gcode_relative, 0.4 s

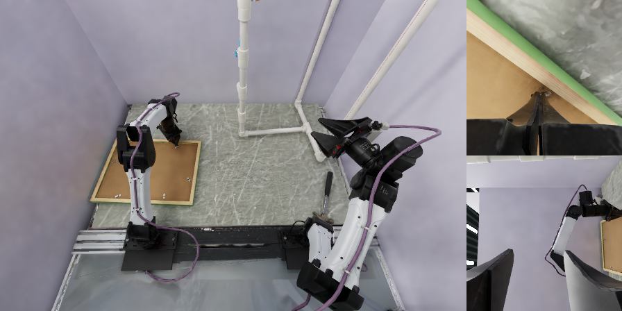R 230 -256 422, 86 50 -1, -1 0 -100, 52. L 450 271 30, 10 14 -99, 64 -77 -4, 0. Camera -123 6 855, 52 -3 -86, -2 -100 2

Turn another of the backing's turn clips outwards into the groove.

T1 G91 G1 X0.0 Y0.0 Z0.0 A0.0 B0.0 C0.0 S52.5
T2 G91 G1 X3.4 Y-2.0 Z-0.7 A-2.5 B0.2 C-16.4 S0.0
